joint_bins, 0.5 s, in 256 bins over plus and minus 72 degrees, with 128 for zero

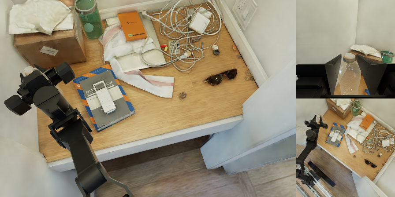R joints 26 116 75 41 -6 0, 529 285 251, 84 54 0, 54 -84 0, 36. Camera 148 7 775, 42 -7 -91, -17 -99 0

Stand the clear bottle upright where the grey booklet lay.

130 146 132 142 126 128 95
